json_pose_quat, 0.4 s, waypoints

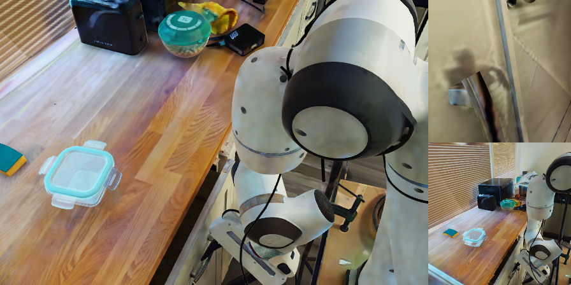R 326 3 30, 56 25 -79, -83 22 -52, 85. Camera 207 363 928, 22 -62 -75, -94 -34 0
{"arm": {"position": [0.326, 0.003, 0.030], "rotation": [0.311, -0.620, 0.715, -0.091], "gripper": 0.085}}

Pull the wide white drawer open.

{"arm": {"position": [0.286, 0.008, 0.019], "rotation": [0.305, -0.619, 0.720, -0.078]}}
